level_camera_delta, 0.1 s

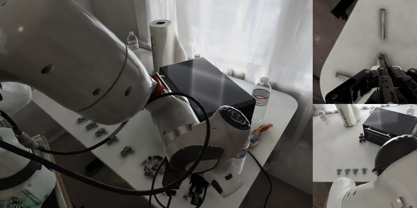R 47 632 336, -25 97 5, 21 0 98, 5. Camera 647, -5 62 78, 100 9 0

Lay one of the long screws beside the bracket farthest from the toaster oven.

R500497501501500501495
